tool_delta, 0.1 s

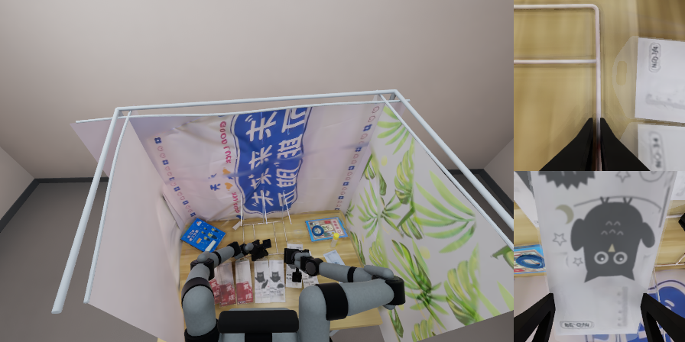R 159 1168 508, 1 82 57, -100 -2 6, 71. L 17 1303 566, 67 74 7, 10 0 -100, 6. Camera 1316, -2 74 68, 100 3 0

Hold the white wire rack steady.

R479503478497481497495 L500500500500500500494
